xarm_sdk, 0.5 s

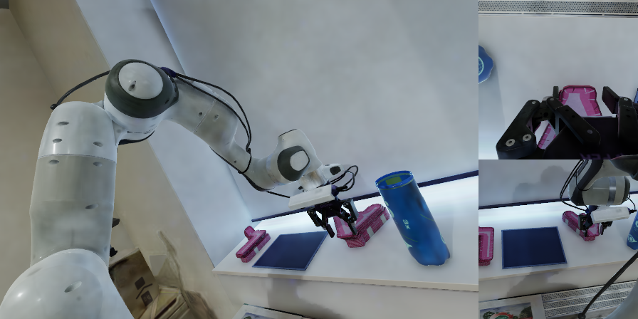R 594 -60 66, 0 -4 -100, -14 99 -4, 66. Camera 39 -464 421, 63 78 -2, 69 -57 -45
arm.set_servo_cartesian([593.7, -59.6, 65.7, -177.9, -0.1, -172.0])
arm.set_gripper_position(641)

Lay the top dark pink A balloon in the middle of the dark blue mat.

arm.set_servo_cartesian([594.4, -60.5, 63.6, -177.8, -0.1, -172.0])
arm.set_gripper_position(102)
